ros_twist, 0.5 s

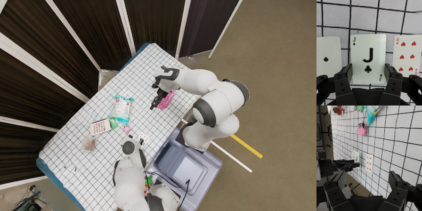R 347 -247 156, 7 82 -57, -4 -57 -82, 71. L 298 47 39, -1 -4 -100, -8 -100 4, 52. Camera 161 -18 1190, 15 -24 -96, -85 -53 0

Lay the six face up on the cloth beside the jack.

right_twist: {linear: {x: 0.000, y: 0.000, z: 0.000}, angular: {x: 0.00, y: 0.00, z: 0.00}}
right_gripper: {position: 0.071}
left_twist: {linear: {x: -0.003, y: 0.001, z: -0.031}, angular: {x: 0.04, y: 0.00, z: 0.00}}
left_gripper: {position: 0.042}
